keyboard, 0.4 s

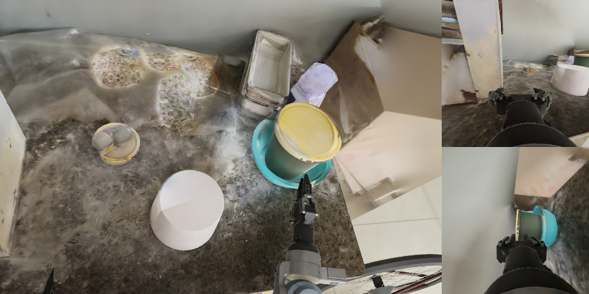R 394 671 339, 16 0 99, 10 99 -2, 24. L -216 769 120, 4 29 96, 100 -2 -3, 103. Camera 857, 21 84 50, 97 -25 0

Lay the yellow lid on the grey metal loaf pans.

R> d5 r4 w7 i1 e2 j5 x1
